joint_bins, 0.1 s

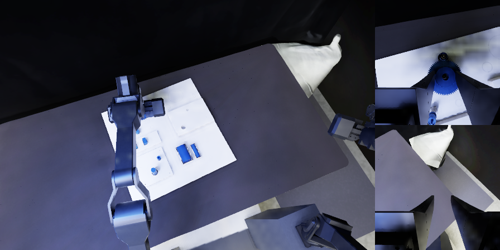R joints -40 66 60 -49 0 0, 228 -442 188, 44 -37 -82, -64 -77 0, 28. L joints -11 141 125 -45 0 0, 580 134 54, 47 -9 -88, -20 -98 0, 30. Camera 172 98 799, 36 -13 -92, -35 -94 0

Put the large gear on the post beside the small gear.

128 128 128 128 128 128 84 128 128 128 129 128 128 74
